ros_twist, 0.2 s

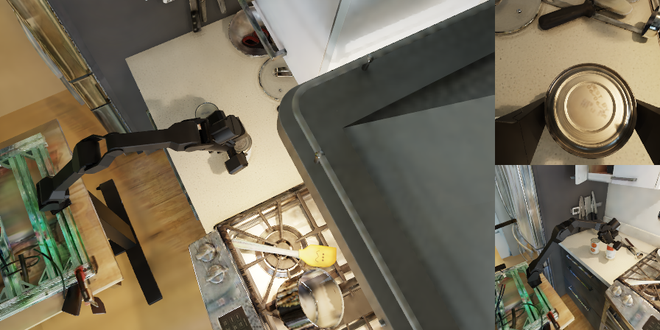R 548 -193 110, 57 -9 -82, -18 -98 -2, 70. Camera 289 -611 1466, 17 24 -95, 82 -57 0

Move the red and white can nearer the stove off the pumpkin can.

twist: {linear: {x: -0.010, y: -0.018, z: 0.001}, angular: {x: -0.02, y: 0.01, z: 0.10}}
gripper: {position: 0.030}
